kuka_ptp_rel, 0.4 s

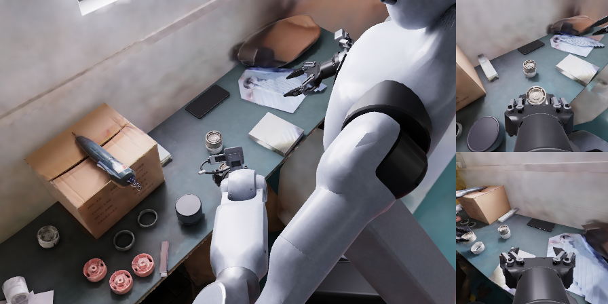R joints -117 73 71 135 24 -32 -37, 297 -334 189, 79 20 -58, 24 -97 -1, 90. L joints 25 -32 51 -123 -56 24 -16, 352 -8 108, 41 -64 -65, -83 -56 3, 52. Camera 36 691 1018, 28 -62 -74, -91 -41 0

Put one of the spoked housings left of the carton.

L: PTP_REL {A1 -2.32, A2 6.49, A3 -2.22, A4 1.75, A5 -1.87, A6 -1.99, A7 6.92}
L: GRIP(40.7)
